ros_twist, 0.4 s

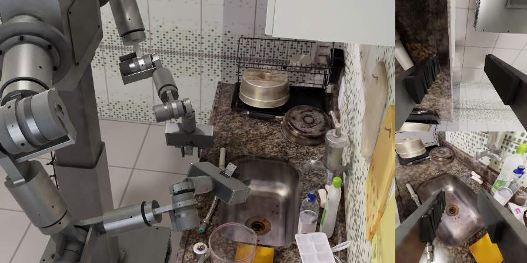R 580 -195 269, 51 70 -50, 81 -59 0, 37. L 380 116 77, -1 31 -95, -100 -4 0, 52. Base. Camera 615 -1437 1447, -11 77 -63, 99 14 0

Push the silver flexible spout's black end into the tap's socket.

right_twist: {linear: {x: 0.000, y: 0.000, z: 0.000}, angular: {x: 0.00, y: 0.00, z: 0.00}}
right_gripper: {position: 0.036}
left_twist: {linear: {x: 0.000, y: 0.000, z: 0.000}, angular: {x: 0.00, y: 0.00, z: 0.00}}
left_gripper: {position: 0.051}
cmd_vel: {linear: {x: 0.048, y: -0.010}, angular: {z: 0.000}}
